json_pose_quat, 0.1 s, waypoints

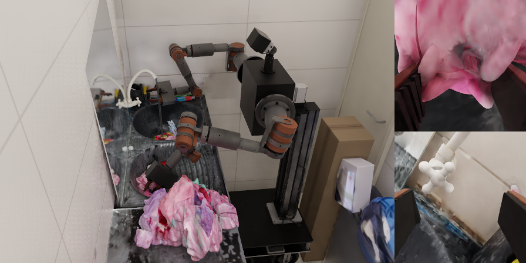R 545 -391 89, 95 31 4, 23 -79 57, 61. L 558 226 -108, 65 23 -72, -73 -8 -68, 44. Camera 454 1498 1103, -9 -82 -56, -99 10 0
{"right": {"position": [0.545, -0.391, 0.089], "rotation": [0.104, 0.622, 0.305, 0.713], "gripper": 0.061}, "left": {"position": [0.558, 0.226, -0.108], "rotation": [0.323, -0.710, 0.597, -0.187], "gripper": 0.044}}

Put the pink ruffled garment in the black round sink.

{"right": {"rotation": [0.104, 0.624, 0.299, 0.714]}, "left": {"position": [0.557, 0.220, -0.086], "gripper": 0.000}}
